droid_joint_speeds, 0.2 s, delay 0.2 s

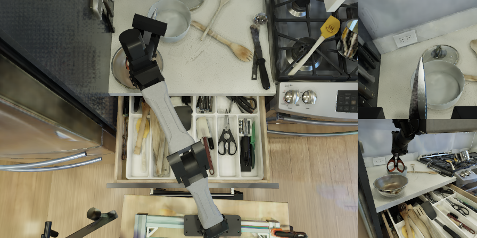R joints 26 137 133 -22 28 28, 614 226 217, 92 -9 -39, -19 -96 -23, 21. Camera 149 123 1022, 23 0 -97, 0 -100 1

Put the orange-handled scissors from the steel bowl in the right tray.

[-0.19, -0.27, -0.18, -0.47, -0.36, -0.26, 0.99]
